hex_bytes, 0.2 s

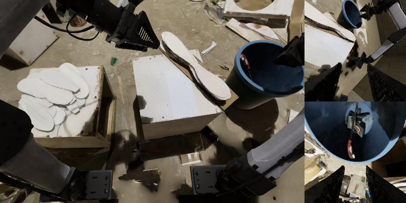R 503 477 393, -11 93 35, -62 21 -76, 50. L -4 295 275, 79 60 -10, 48 -72 -50, 60. Camera 545, 1 92 39, 100 -2 0

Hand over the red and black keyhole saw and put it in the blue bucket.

80080081C7FC7F780976B8008008008008008005D8
